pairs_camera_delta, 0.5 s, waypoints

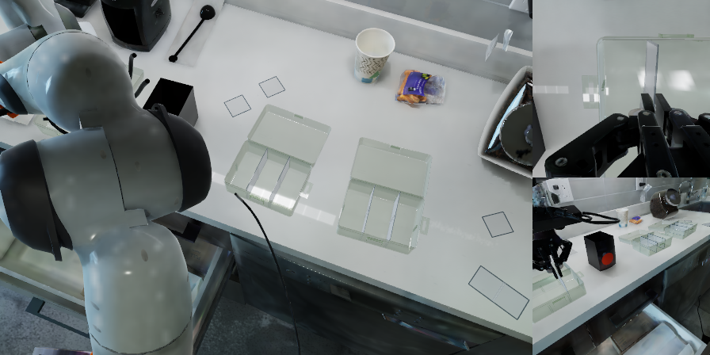R -404 -153 1064, -1 46 89, -94 -31 15, 5. Camera 962, 0 -45 -89

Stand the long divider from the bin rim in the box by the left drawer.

position x=-1 y=+2 z=+11 rotation rx=+0.2 ry=-0.1 rz=+0.1 grip=-5
